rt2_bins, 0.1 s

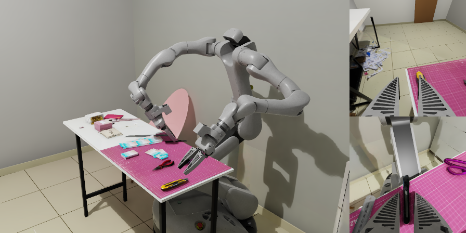R 342 -51 30, -56 13 -82, 23 97 0, 35. L 486 467 119, 74 6 -66, 9 -100 0, 47. Camera 982 1679 841, -33 -88 -34, -94 35 0

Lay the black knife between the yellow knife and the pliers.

0 128 128 128 128 128 128 178 128 128 128 128 128 128 153
